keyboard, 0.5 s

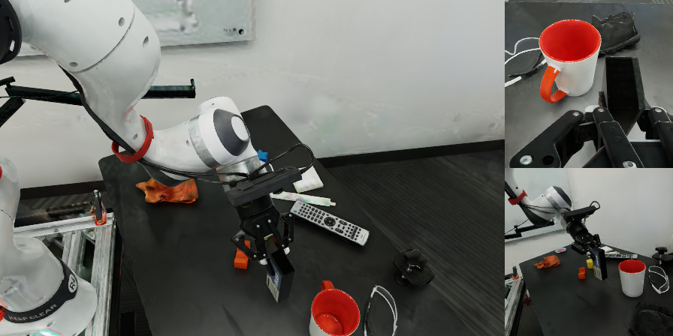R 50 645 328, 37 62 -70, -88 0 -47, 29. Camera 784, 0 74 67, 100 0 0

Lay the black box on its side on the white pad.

> r1 x29
